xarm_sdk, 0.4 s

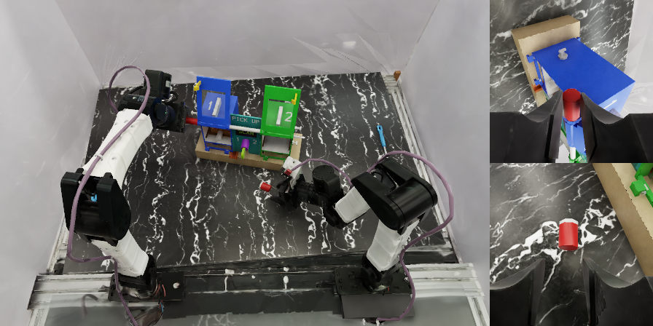R 273 -65 28, 46 81 -37, 86 -50 -2, 44. L 424 196 200, 55 -4 -83, 81 -19 55, 17. Camera -184 18 967, 51 1 -86, -2 -100 -3
right.set_servo_cartesian([272.5, -64.8, 28.3, -176.8, -68.4, 56.7])
right.set_gripper_position(416)
left.set_servo_cartesian([423.9, 196.5, 199.8, 146.5, -4.0, 79.7])
left.set_gripper_position(166)

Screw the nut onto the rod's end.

right.set_servo_cartesian([285.4, -48.6, 24.6, -180.6, -70.0, 59.7])
right.set_gripper_position(411)
left.set_gripper_position(50)
